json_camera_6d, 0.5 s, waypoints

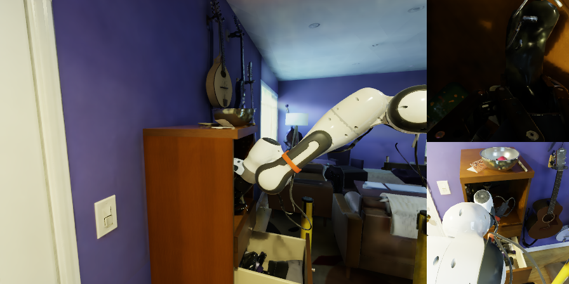R 60 271 887, -43 80 41, 30 56 -77, 38. Camera 643, -2 -99 -12
{"arm": {"position": [0.060, 0.271, 0.887], "rotation": [0.851, 0.211, 0.482, 0.301, 0.556, -0.775], "gripper": 0.038}}

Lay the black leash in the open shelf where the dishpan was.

{"arm": {"position": [0.049, 0.280, 0.901], "rotation": [0.855, 0.218, 0.470, 0.280, 0.569, -0.773], "gripper": 0.002}}
